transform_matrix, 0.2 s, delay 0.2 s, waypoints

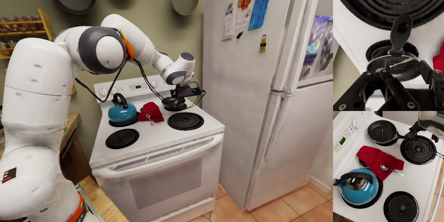R 759 82 132, 36 44 -82, -77 63 0, 52. Camera 39 -435 462, 67 60 -43, 64 -77 -9
matrix: -0.520 -0.774 0.361 0.759 -0.635 0.633 0.442 0.082 -0.571 0.001 -0.821 0.132; gripper: 0.052

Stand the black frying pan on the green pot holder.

matrix: -0.499 -0.796 0.343 0.778 -0.654 0.605 0.453 0.098 -0.568 0.002 -0.823 0.082; gripper: 0.053
